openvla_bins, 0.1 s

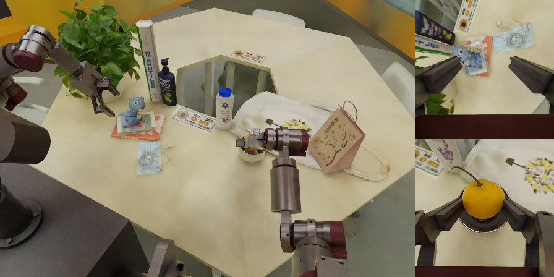R 178 22 1116, 3 6 100, 100 2 -3, 65. L -346 -124 1055, 32 44 84, -3 89 -46, 82. Camera 897, 0 -69 -73

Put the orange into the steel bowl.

128 128 128 128 128 128 241 128 128 128 128 128 128 255
